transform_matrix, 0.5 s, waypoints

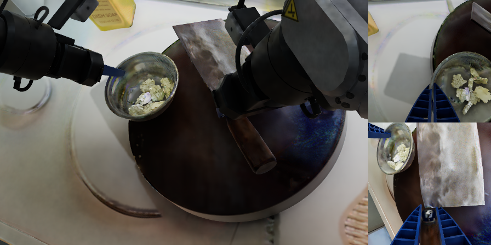R 432 104 120, -9 59 -80, 69 -55 -47, 23. L 444 346 101, 40 -24 -88, -10 -97 22, 3. Camera 204 -140 693, 28 45 -85, 45 -84 -30
right matrix: 0.718 0.691 -0.088 0.432 0.597 -0.546 0.587 0.104 0.358 -0.474 -0.804 0.120; gripper: 0.023
left matrix: 0.912 -0.103 0.398 0.444 -0.005 -0.970 -0.242 0.346 0.411 0.219 -0.885 0.101; gripper: 0.003

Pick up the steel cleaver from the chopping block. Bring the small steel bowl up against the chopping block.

right matrix: 0.484 0.862 0.151 0.460 0.801 -0.506 0.320 0.086 0.352 -0.034 -0.935 0.085; gripper: 0.000
left matrix: 0.864 -0.404 0.300 0.439 -0.294 -0.889 -0.351 0.279 0.409 0.215 -0.887 0.094; gripper: 0.000
